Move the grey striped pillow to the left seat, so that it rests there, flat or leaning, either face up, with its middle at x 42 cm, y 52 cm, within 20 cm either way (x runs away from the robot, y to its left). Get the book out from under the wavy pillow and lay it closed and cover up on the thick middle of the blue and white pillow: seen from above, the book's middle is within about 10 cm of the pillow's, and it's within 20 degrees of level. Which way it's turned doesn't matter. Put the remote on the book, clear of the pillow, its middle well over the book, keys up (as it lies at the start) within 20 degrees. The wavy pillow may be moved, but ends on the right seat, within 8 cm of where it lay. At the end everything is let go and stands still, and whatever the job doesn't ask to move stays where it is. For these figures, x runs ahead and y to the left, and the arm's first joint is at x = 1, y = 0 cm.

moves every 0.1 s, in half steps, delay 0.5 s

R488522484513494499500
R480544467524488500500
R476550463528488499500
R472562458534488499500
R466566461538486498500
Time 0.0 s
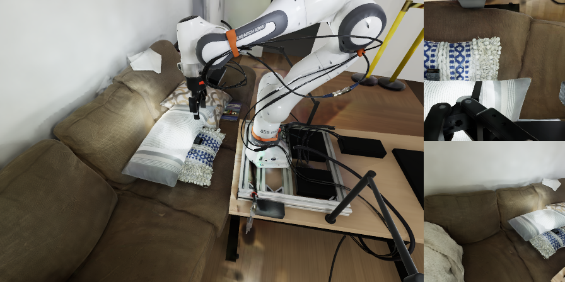C545 R487639426508599487475489404088e598547422

R470558468534488499500
R466562464536486498500
R463564461536486498500
R463554463531488499500
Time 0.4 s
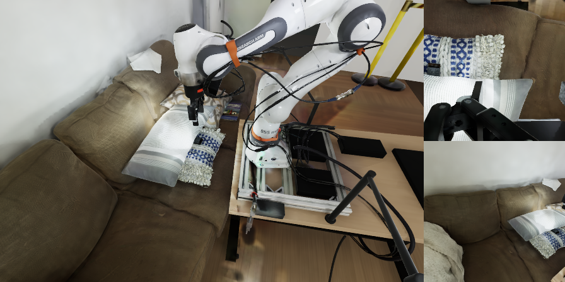C545 R484645421508600498481500402088e594545421

R459556456533488498500
R454558453536486498500
R456552459531488499500
R452558451531488499500
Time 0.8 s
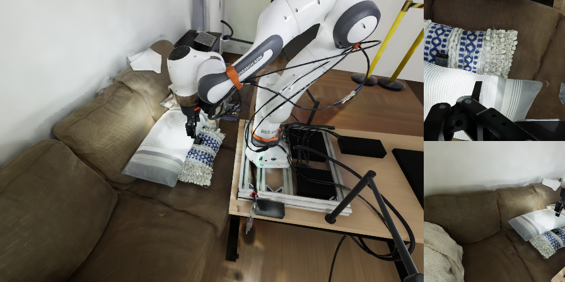C545 R481655415508598517489518402088e584542419

R448562450531488499500
R452556454527490498500
R454562447527490498500
R454566447531490496500
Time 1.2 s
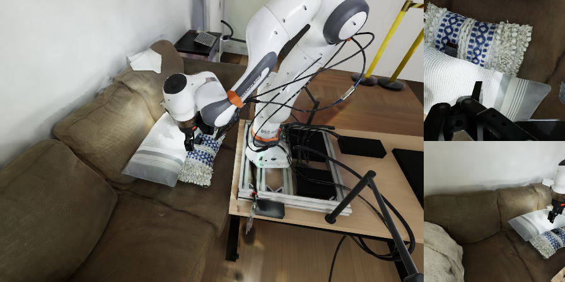C545 R478663409506594535497535406088e571539416

R458556452529492496500
R455564446530492495500
R454568442533492495500
R460560448530492498500
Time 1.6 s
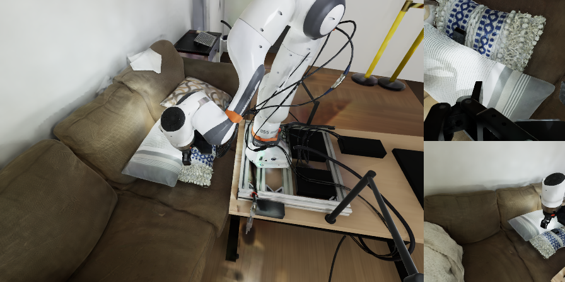C545 R473671403502587550505550413088e551538415

R460570445533492498500
R457574450538490498500
R460560460531492499500
R462568459535490501500
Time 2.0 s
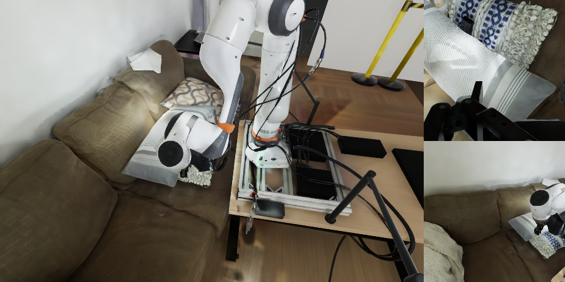C545 R468679397498577563512563423088e528544417

R460570463541486501500
R458578465547486502500
R461588462548488503500
R467576468540494503500
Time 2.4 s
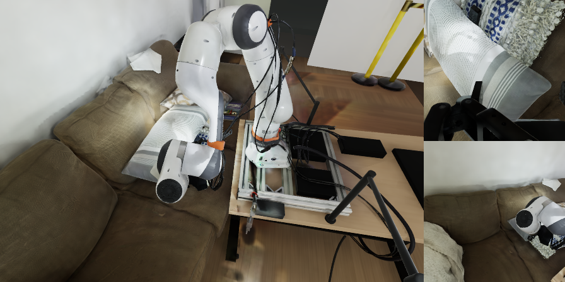C545 R465688390494566575518574435088e508556412

R469582477539498505500
R470582484541500507500
R470572489538500507500
R476578494539500505500
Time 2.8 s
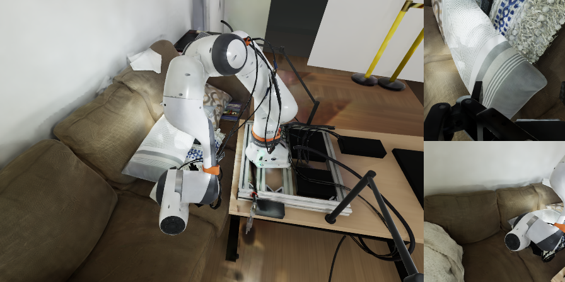C545 R461698385488551585523585453088e497572400

R482576497539498505500
R482570500536498505500
R483550496530498503500
R483540496525498502500
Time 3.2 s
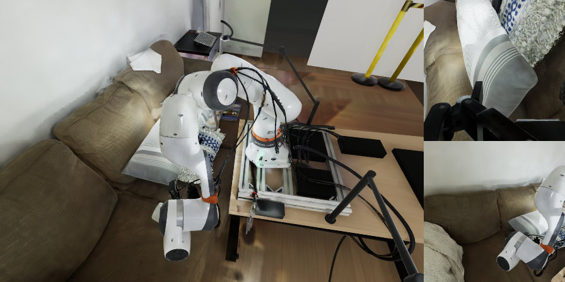C545 R459710383485535593523592469088e493592387

R482530495523500502500
R480524496521500500500
R482522497518500500500
R485520498516498500500
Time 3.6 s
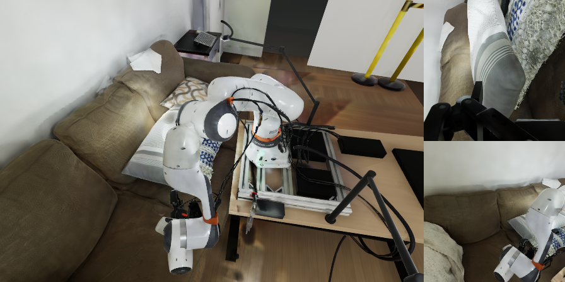C545 R458722384483519597521597485088e494609378

R486516496516498500500
R486512496516498500500
R486512496516498500500
R486512496514498501500
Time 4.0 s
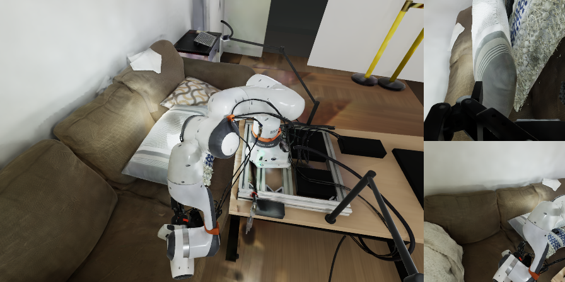C545 R458727384483511598521598493088e496620374

R489506496511498501500
R489500496510498499500
R488496495507500499500
R488492495506500498500
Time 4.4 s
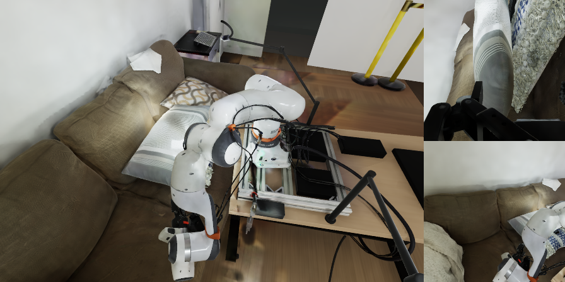C545 R458730384483506598520598498088e498627373

R488490495
R489490496
R490494498
R494498500
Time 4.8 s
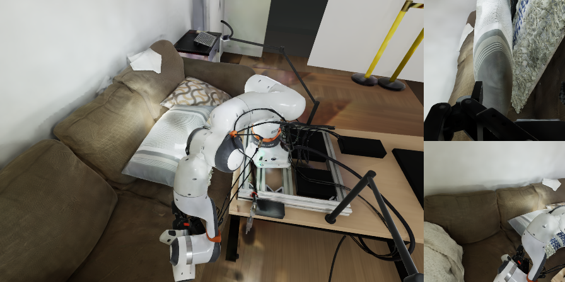C545 R458732384482503598520598501088e500631372

hold
hold
hold
hold
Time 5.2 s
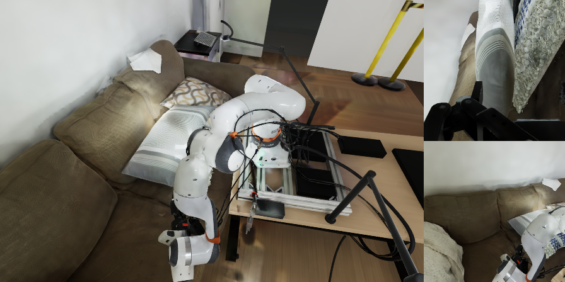C545 R456731384483501598521598502088e500632372

hold
hold
R497494530
R493490559
